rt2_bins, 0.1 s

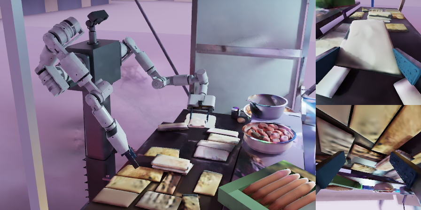R 457 -503 131, 43 25 -87, -50 86 0, 75. L 577 146 85, 13 -90 -41, -99 -14 0, 86. Camera 990 -1678 847, -32 88 -34, 94 34 0

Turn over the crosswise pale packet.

0 128 128 128 128 128 128 53 128 126 132 124 127 128 53
